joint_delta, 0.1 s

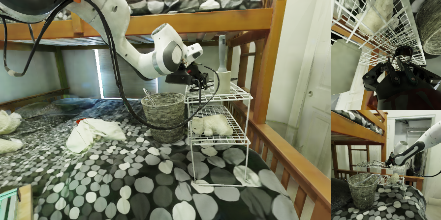R joints -3 28 5 -95 -21 170 17, 842 47 372, 73 -2 -68, -3 100 -6, 29. Camera 217 -476 507, 57 76 -30, 80 -61 -1

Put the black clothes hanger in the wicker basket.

R500500500500500500500471
